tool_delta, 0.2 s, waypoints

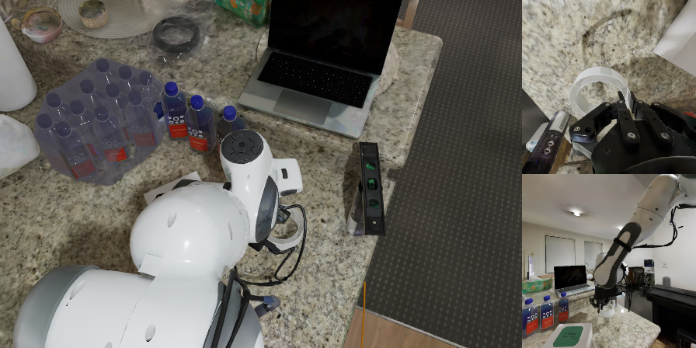R 10 952 541, 12 98 18, -82 -1 57, 13. Camera 1034, 0 83 56, 100 0 0

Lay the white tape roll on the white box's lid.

R522538473499501495487
